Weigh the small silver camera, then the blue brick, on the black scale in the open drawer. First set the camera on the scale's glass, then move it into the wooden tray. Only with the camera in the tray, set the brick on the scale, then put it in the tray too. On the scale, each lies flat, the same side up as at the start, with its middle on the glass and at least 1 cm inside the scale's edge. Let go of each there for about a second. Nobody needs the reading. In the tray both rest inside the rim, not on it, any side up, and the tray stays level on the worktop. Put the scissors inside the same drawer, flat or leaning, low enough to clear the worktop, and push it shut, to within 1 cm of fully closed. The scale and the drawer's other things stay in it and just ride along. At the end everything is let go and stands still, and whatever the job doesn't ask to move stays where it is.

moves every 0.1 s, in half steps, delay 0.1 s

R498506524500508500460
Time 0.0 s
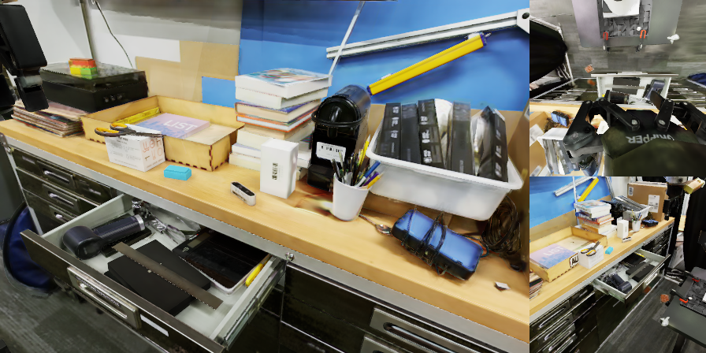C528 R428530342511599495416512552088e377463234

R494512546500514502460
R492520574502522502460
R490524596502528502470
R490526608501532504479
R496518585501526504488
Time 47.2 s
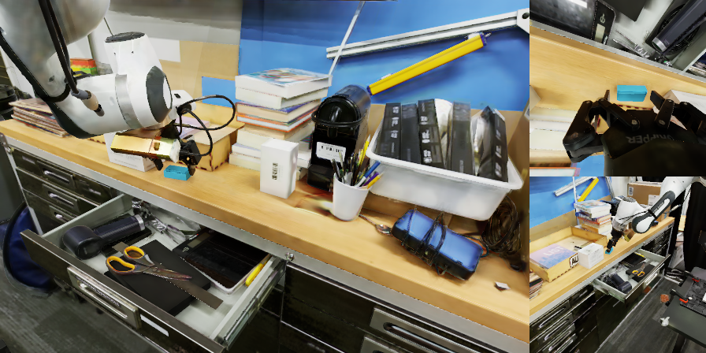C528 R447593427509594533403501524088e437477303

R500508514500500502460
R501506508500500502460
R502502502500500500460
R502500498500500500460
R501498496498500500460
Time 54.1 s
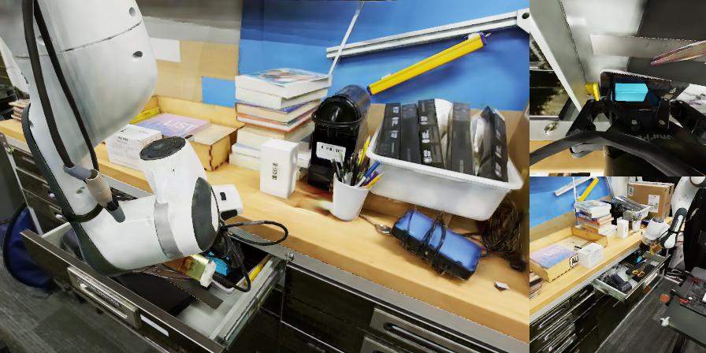C528 R480627380517594530412500548077e441480303

R500500500500500500460
R500500500500500500460
R498500498500500500460
R498500498500500500460
R498500498500500500460
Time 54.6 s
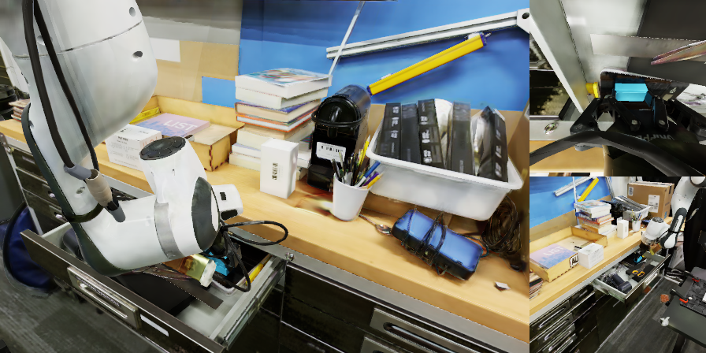C528 R480627380517594530412500548064e441480302

hold
R495478491
R492456485
R484414477
R478378462
R472350461494496497490
R468338460490494496490
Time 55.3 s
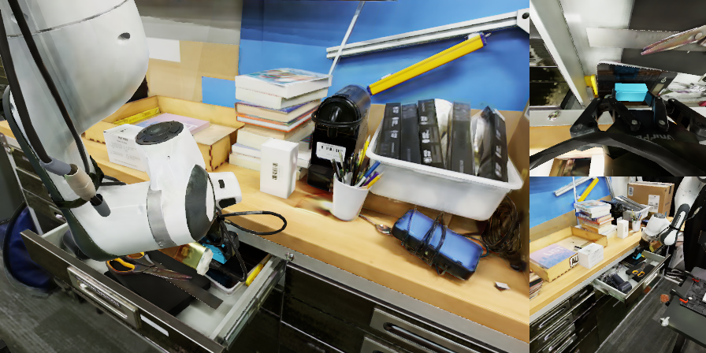C528 R478617383515593534413496549064e440475295

R459342477488492496490
R455352492487490496490
R450370518485490493490
R453386539485490493490
R459402564487492494490
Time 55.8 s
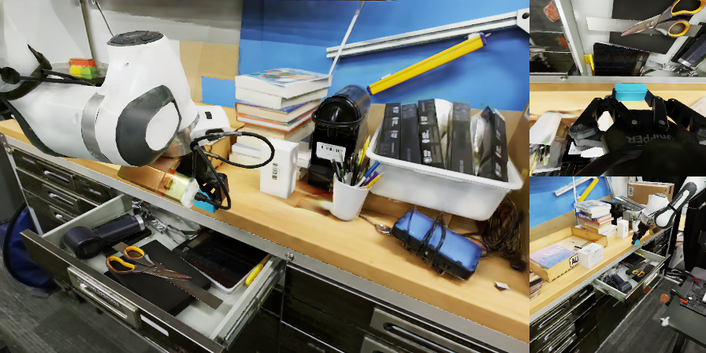C528 R472587388514593535412496547064e427462281

R465406587490492496490
R475424591494494499490
R477440591496498501490
R479456588495498503490
R487476565495498505490
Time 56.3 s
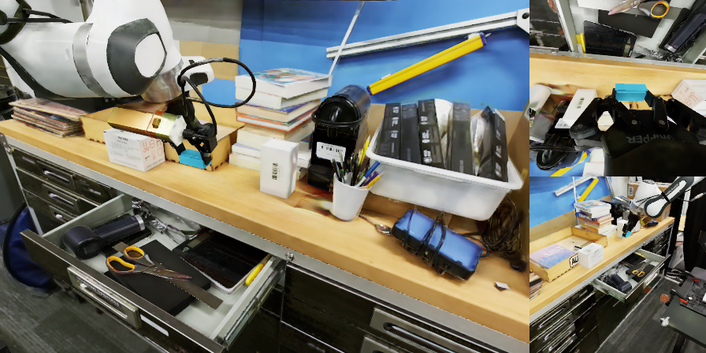C528 R465570406517593533410501543064e421461284

R489484567495498505490
R490488573495498505490
R486486587495498505490
R484490570495498505490
R485492577495498505490
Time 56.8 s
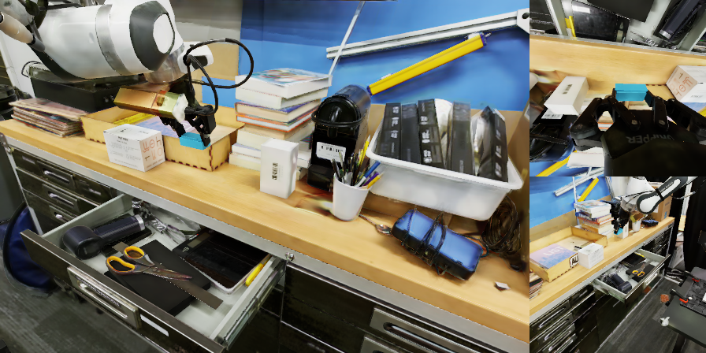C528 R462566419515593533409500542064e428466289

R487496579493498503490
R485496591493498503490
R486500575
R487506579
R489512581
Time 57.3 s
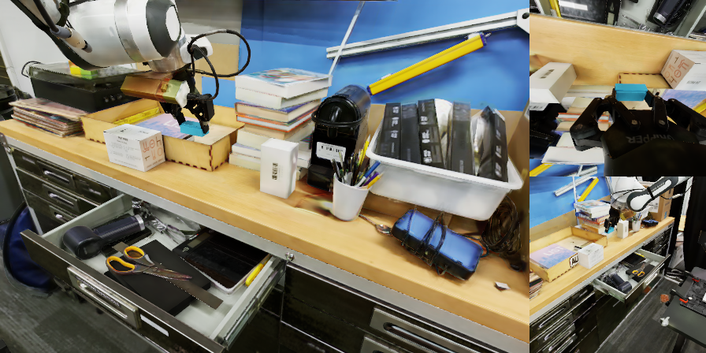C528 R460564432515593533409500541064e433472297

R489514591
R488514575
R487522577496498501490
R489530579
R490536587
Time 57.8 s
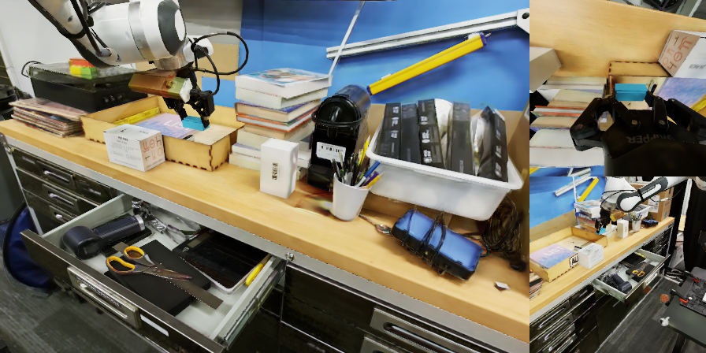C528 R458566446514593533408500540064e436481308

R490532571494498501490
R489546569493498503490
R491558567494498501490
R491568569496496501490
R491558553496496501490
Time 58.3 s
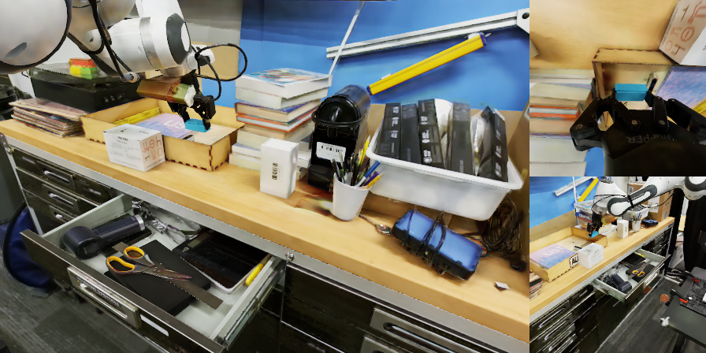C528 R456573458514593533408500539064e436492319

R491566539494496501490
R496566526494496501490
R497564518494496499490
R497558516494496499490
R496544513496496499490
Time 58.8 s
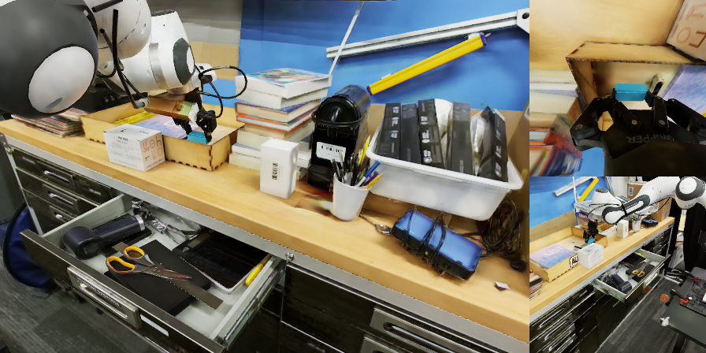C528 R456584464513594532408499539064e436502326

R494536511
R494530509
R495528507
R495526507
R493526505
